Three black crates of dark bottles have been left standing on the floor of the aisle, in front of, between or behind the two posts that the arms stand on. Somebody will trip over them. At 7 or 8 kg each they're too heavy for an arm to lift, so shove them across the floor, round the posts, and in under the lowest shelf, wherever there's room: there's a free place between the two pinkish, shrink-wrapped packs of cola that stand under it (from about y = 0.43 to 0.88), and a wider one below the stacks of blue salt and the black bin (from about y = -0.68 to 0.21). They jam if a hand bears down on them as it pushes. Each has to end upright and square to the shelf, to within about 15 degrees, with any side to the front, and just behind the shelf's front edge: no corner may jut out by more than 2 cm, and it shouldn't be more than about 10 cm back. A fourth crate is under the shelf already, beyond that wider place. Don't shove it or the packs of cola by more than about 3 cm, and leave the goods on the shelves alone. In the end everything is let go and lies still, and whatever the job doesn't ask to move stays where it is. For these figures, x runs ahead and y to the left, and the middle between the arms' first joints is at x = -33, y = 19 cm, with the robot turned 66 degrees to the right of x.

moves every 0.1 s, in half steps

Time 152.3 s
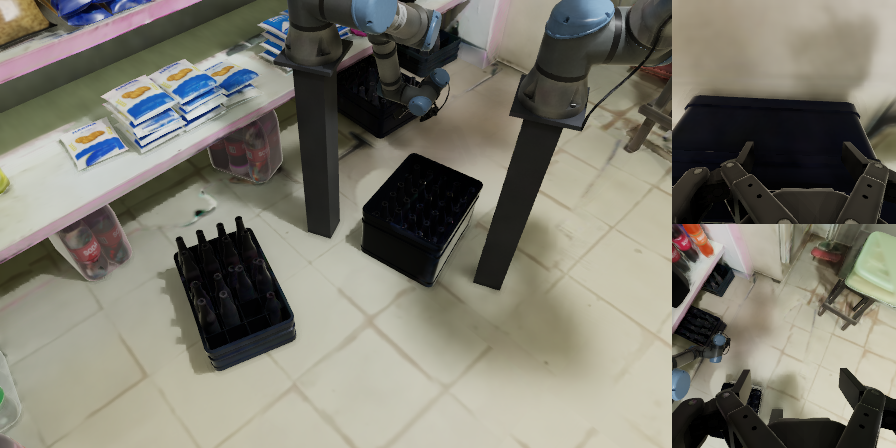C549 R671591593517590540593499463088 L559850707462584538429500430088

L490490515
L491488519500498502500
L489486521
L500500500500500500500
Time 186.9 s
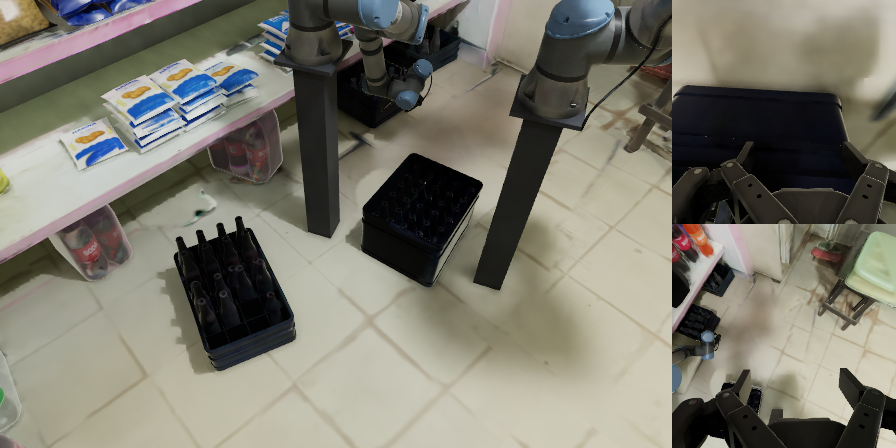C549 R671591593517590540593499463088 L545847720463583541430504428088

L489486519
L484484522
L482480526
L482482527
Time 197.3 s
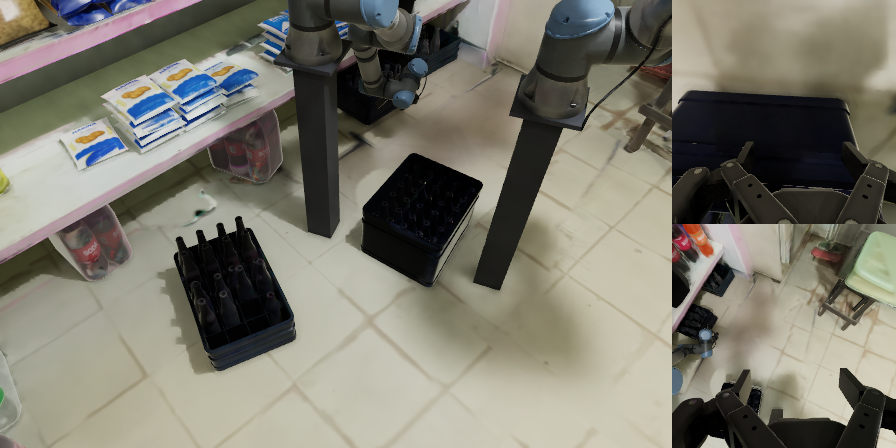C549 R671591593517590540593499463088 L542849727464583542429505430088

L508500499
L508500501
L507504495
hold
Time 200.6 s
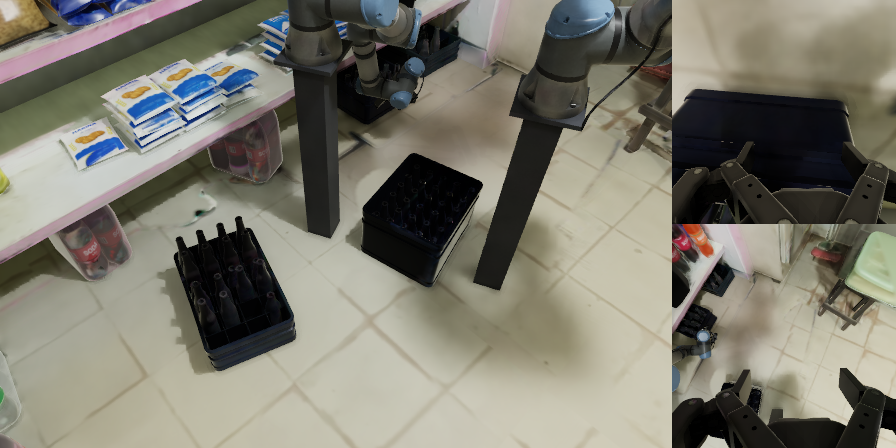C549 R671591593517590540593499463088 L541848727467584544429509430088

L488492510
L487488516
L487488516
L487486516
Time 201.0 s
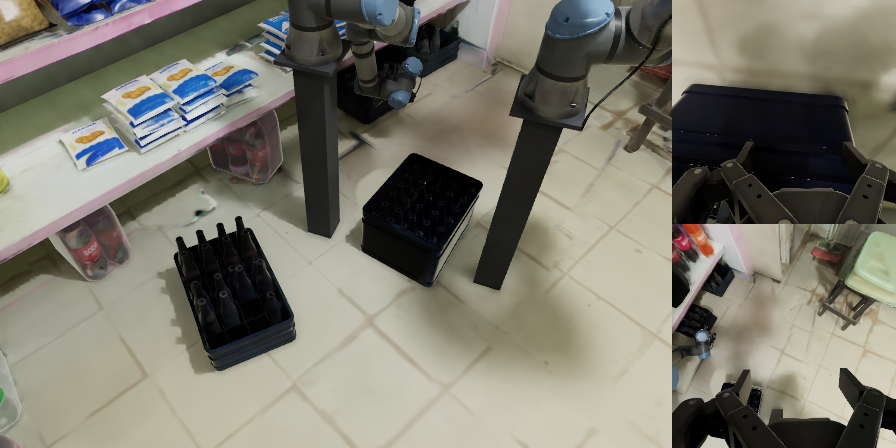C549 R671591593517590540593499463088 L540847728467583544429510430088

L483484520
L480480523
L500500500500500500500
L500500500
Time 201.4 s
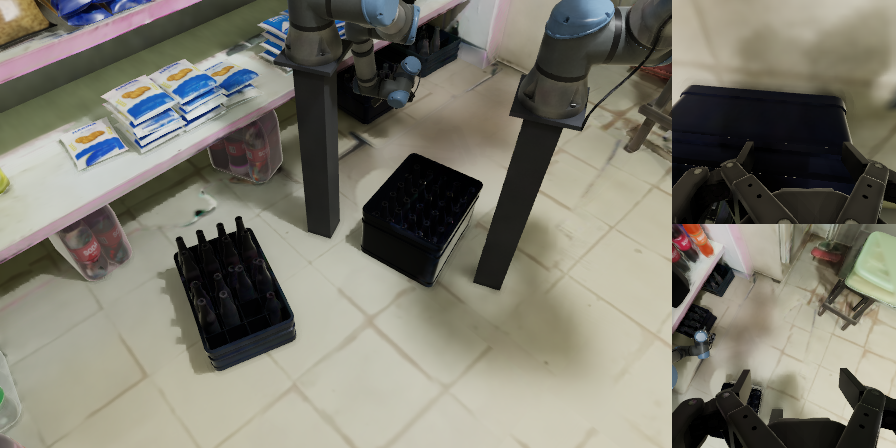C549 R671591593517590540593499463088 L539847727467584544429509430088

L513506496
L509502497
L505504495
hold
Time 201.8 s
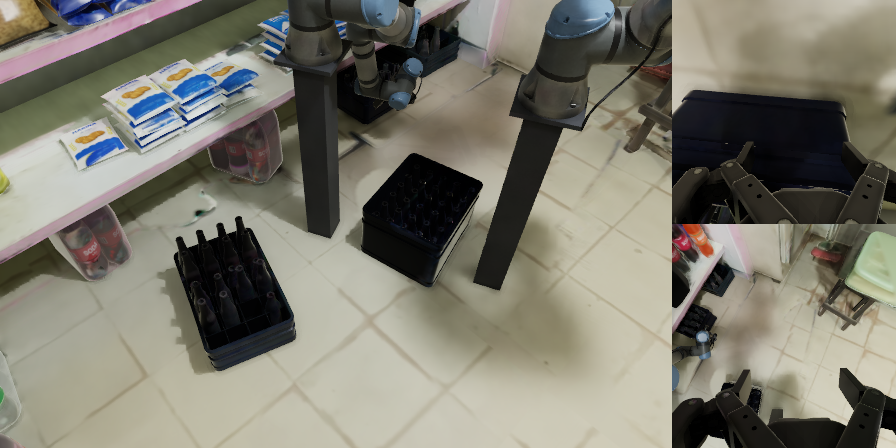C549 R671591593517590540593499463088 L540848727467584544429509430088

L497494508504498501500
L492492511
L488490514
L486490512
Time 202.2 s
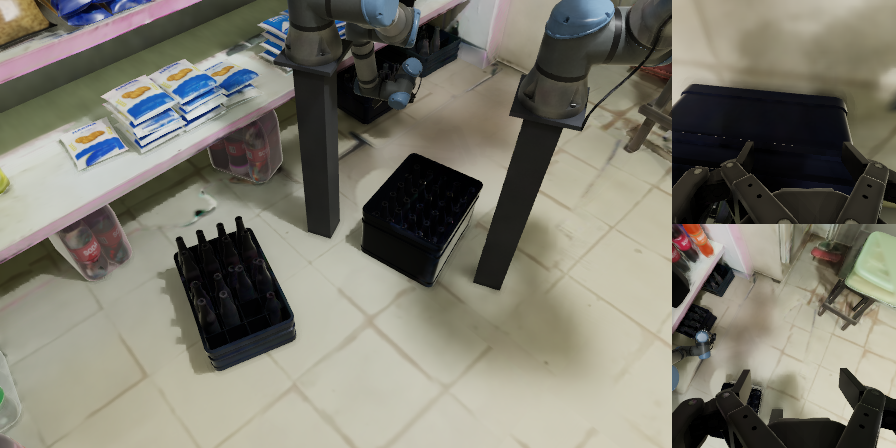C549 R671591593517590540593499463088 L539847728467583545430510430088

L487488516
L485484518
L482482522
L500500500500500500500
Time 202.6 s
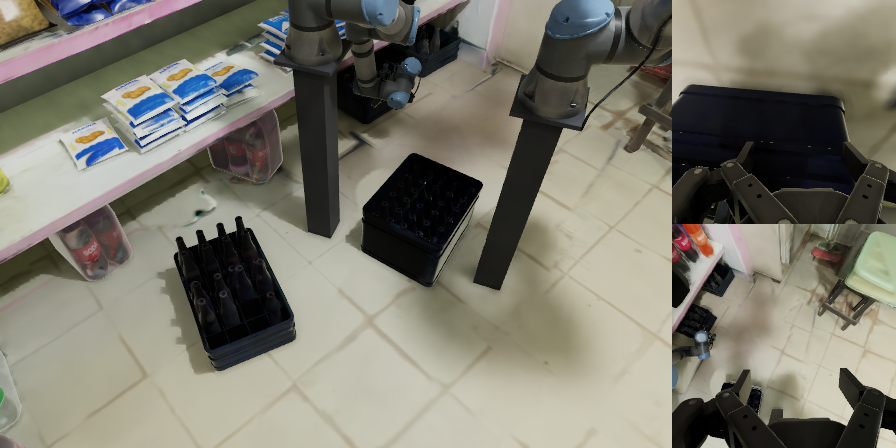C549 R671591593517590540593499463088 L538847727467583544429509430088

L500500500
L505500497
L504496503
hold
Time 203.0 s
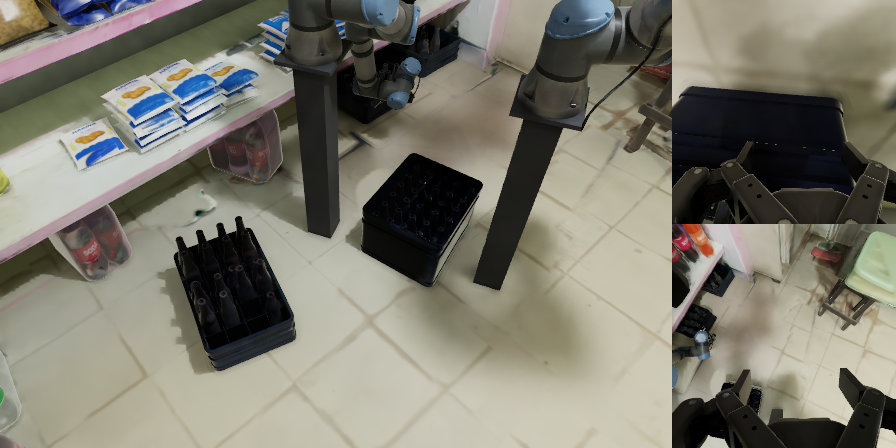C549 R671591593517590540593499463088 L538847727467584544429509430088

L509504507
L518510517504498501500
L520514515
L507508509
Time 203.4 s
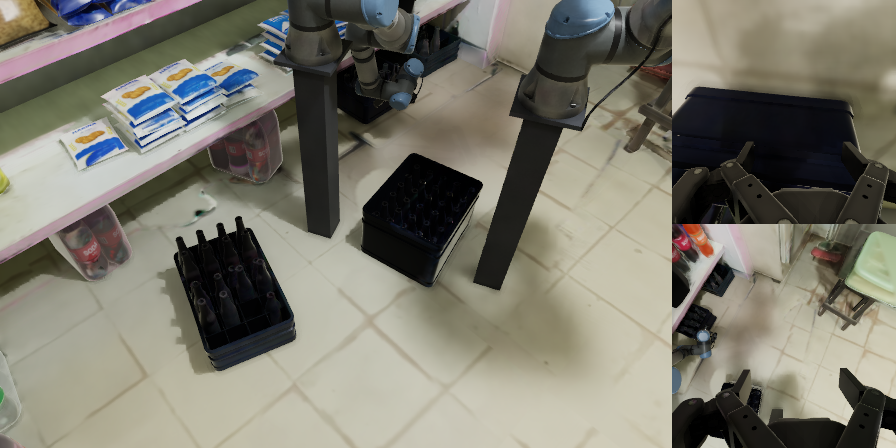C549 R671591593517590540593499463088 L541849729467583545430510430088

L493498507
L486492510
L486488514
L487488516
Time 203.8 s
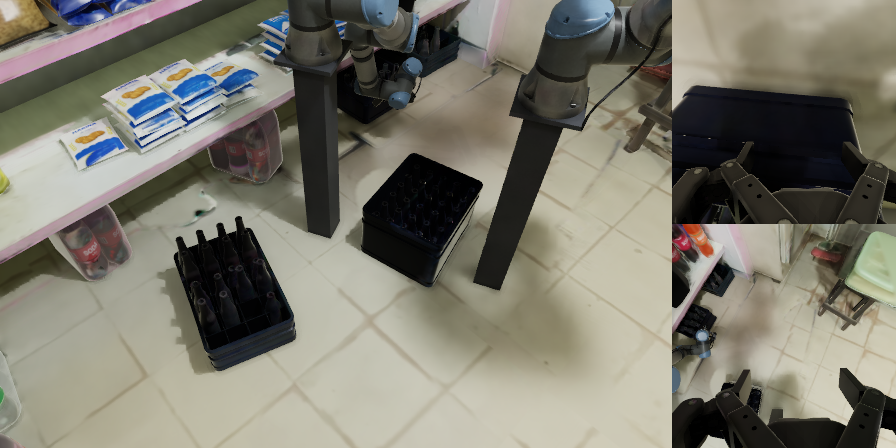C549 R671591593517590540593499463088 L540848730467583545429509430088

L485484520502500498500
L480482523
L476478527
L500500500500500500500
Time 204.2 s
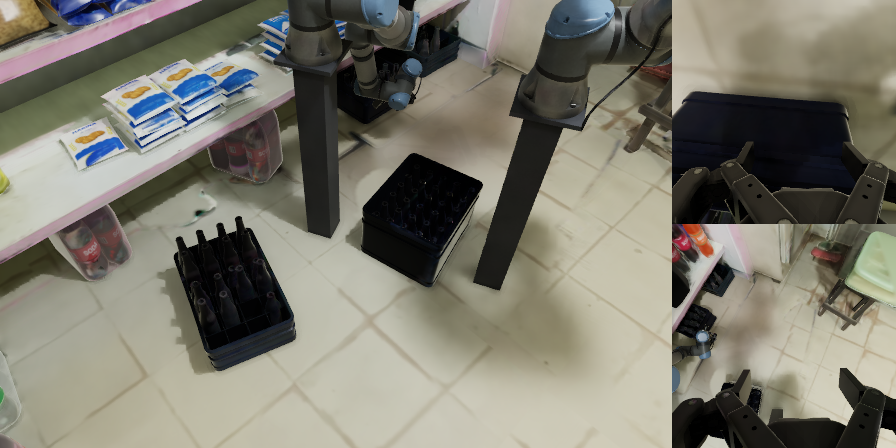C549 R671591593517590540593499463088 L540849728468584544429509430088

L500500500
hold
L504504488
L499502496
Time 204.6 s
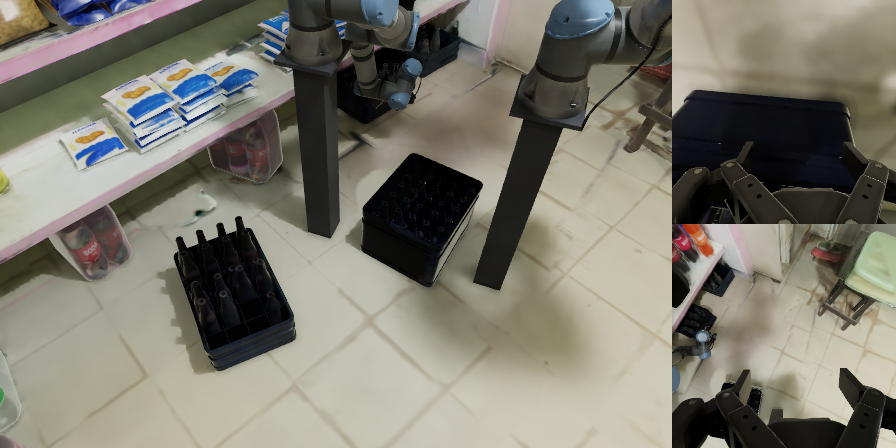C549 R671591593517590540593499463088 L540849728468584545429510430088

L494498501
L490492511502498502500
L488490514
L487488516
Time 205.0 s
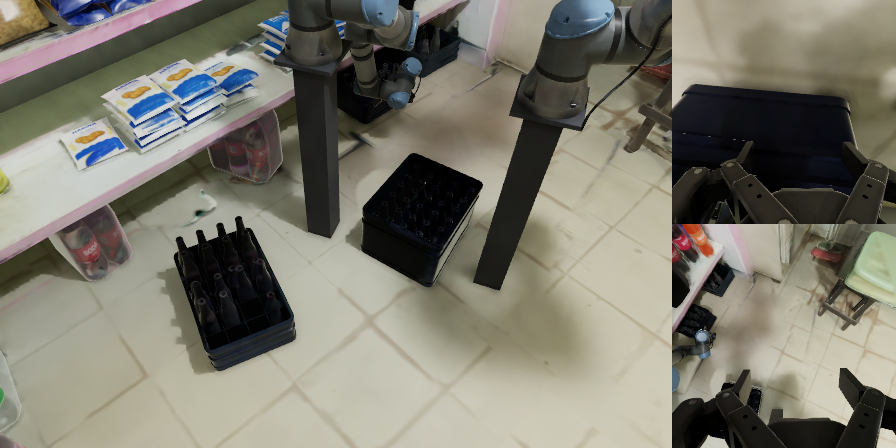C549 R671591593517590540593499463088 L539848729467583545429510430088

L486492510
L482488513
L479486517
L477484521
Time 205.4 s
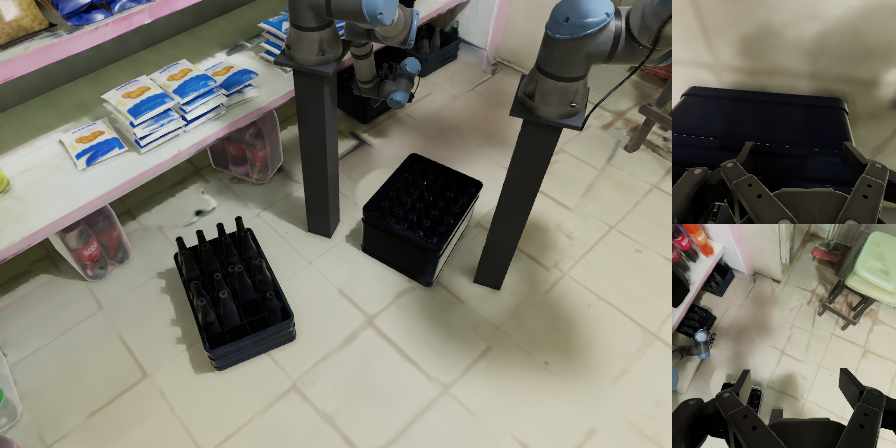C549 R671591593517590540593499463088 L538848729467583544429509430088

L500500500500500500500
L500500500
L512502498
L506502499
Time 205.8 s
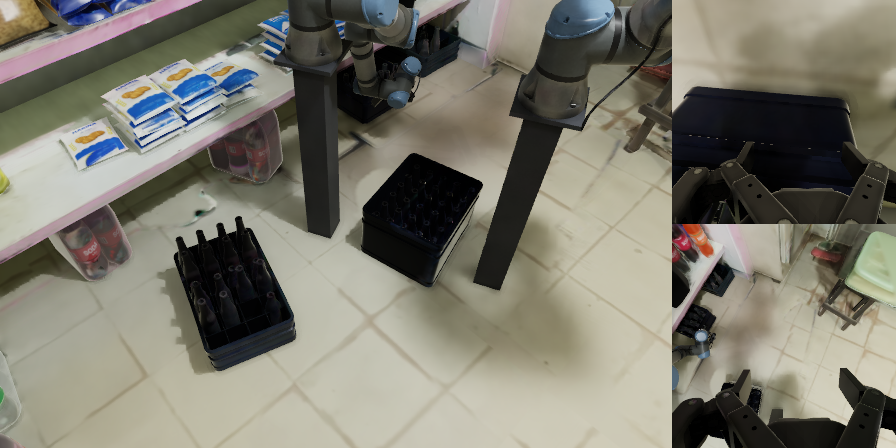C549 R671591593517590540593499463088 L539848729467583545429509431088

L505506493
L493498503502498498500
L489496506
L486492510
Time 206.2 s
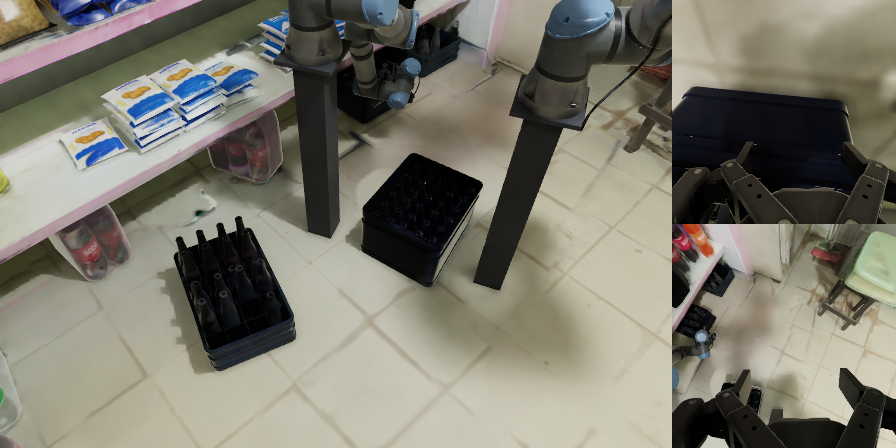C549 R671591593517590540593499463088 L538848729467583545429510430088

L488488514
L487486516
L485486516502500500500
L483484520
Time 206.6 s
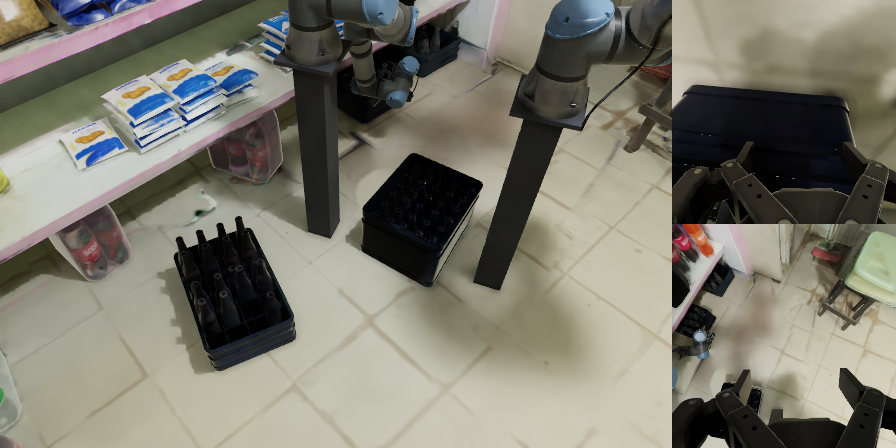C549 R671591593517590540593499463088 L538847729468584545429510431088

L478482523
L478482523
L477482529
L500500500500500500500
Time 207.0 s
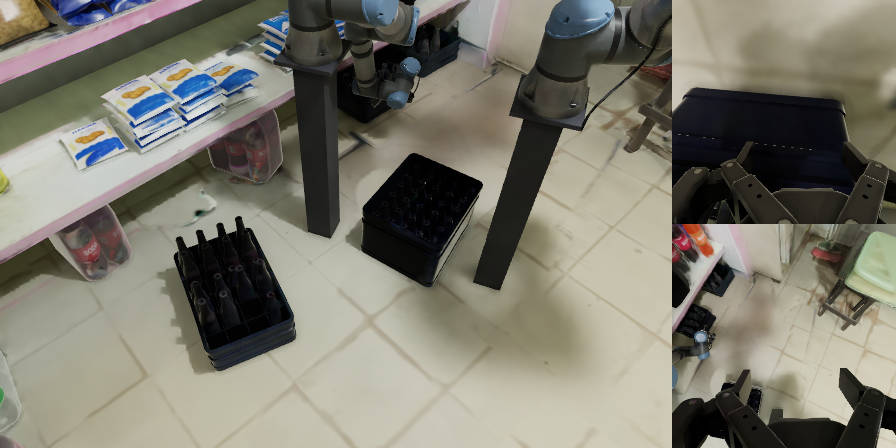C549 R671591593517590540593499463088 L537847729468583545429510431088

L500500500
L523510479
L514508490
L505506493
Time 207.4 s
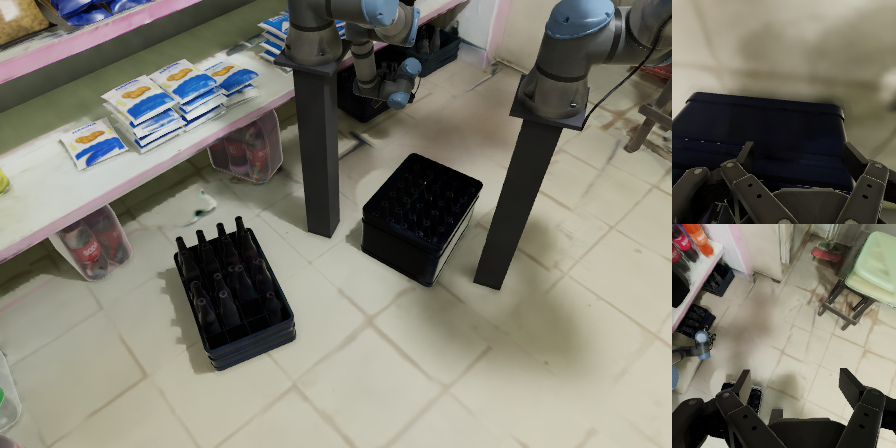C549 R671591593517590540593499463088 L539848727468583545429510431088

L495498503
L491494507502498500500
L486492510
L486488514
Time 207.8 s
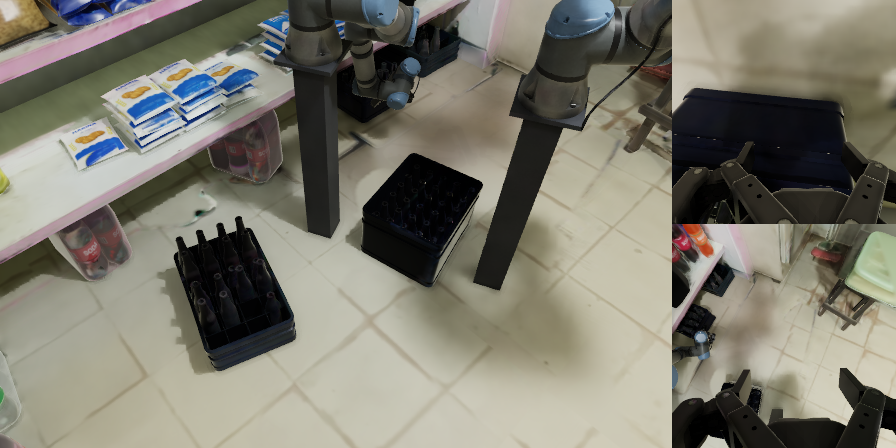C549 R671591593517590540593499463088 L537847728467583545429510430088

L486488514
L488488514
L488488514
L488488514
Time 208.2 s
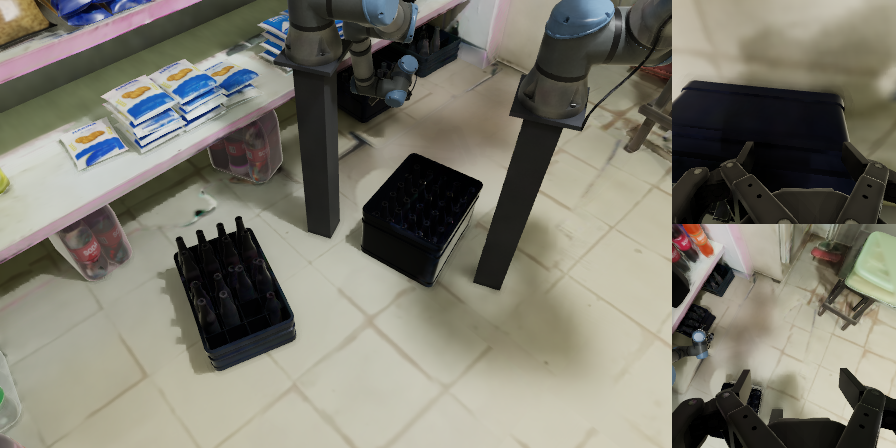C549 R671591593517590540593499463088 L536846730468583545429510430088

L490490513
L487488516
L483486518
L483484520
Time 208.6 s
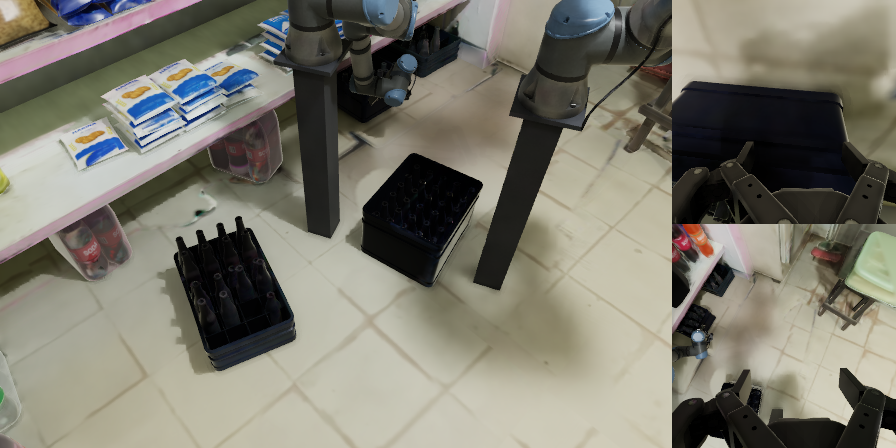C549 R671591593517590540593499463088 L535845729468584545429510431088

L482486526
L500500500500500500500
L500500500
L513508484
